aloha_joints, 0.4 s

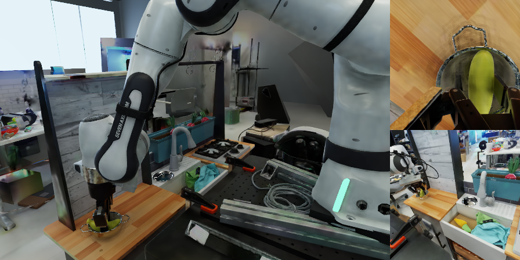R joints 22 60 0 -99 -12 163 -14, 583 243 26, 8 -2 -100, -72 69 -7, 40. Camera 4 569 509, 57 -77 -29, -81 -59 0
[0.380, 1.056, 0.008, -1.719, -0.202, 2.849, -0.239, 0.47]

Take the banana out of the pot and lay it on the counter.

[0.373, 1.065, 0.017, -1.714, -0.202, 2.866, -0.244, 0.00]
